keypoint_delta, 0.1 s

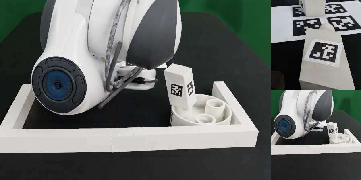R -53 283 607, 12 37 92, 99 1 -14, 57. Camera 312, 1 47 88, 100 -2 0

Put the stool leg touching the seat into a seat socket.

R501508510498501501506500499
